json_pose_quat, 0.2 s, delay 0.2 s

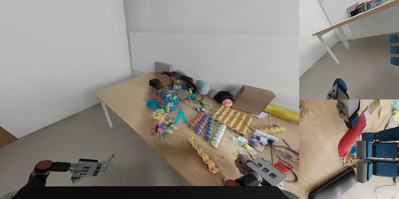R 326 -584 47, -10 -4 -99, 24 97 -6, 0, tips -100 -67 135, -93 -102 130, -48 -83 81, -24 -98 77. L 457 433 -93, 88 28 -37, 28 -96 -5, 144, tips -104 36 147, -157 205 127, -127 221 126, -95 235 127. Base. Camera 123 1 729, 81 0 -58, 0 -100 0
{"right": {"position": [0.326, -0.584, 0.047], "rotation": [0.048, -0.123, -0.991, 0.024], "gripper": 0.000, "thumb": [-0.100, -0.067, 0.135], "index": [-0.093, -0.102, 0.130], "middle": [-0.048, -0.083, 0.081], "ring": [-0.024, -0.098, 0.077]}, "left": {"position": [0.457, 0.433, -0.093], "rotation": [0.100, -0.823, -0.102, -0.550], "gripper": 0.144, "thumb": [-0.104, 0.036, 0.147], "index": [-0.157, 0.205, 0.127], "middle": [-0.127, 0.221, 0.126], "ring": [-0.095, 0.235, 0.127]}, "base": [0.000, 0.000, 0.000]}

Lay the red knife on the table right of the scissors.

{"right": {"position": [0.234, -0.531, 0.045], "rotation": [0.055, -0.173, -0.983, 0.019]}, "base": [0.000, 0.000, -0.001]}
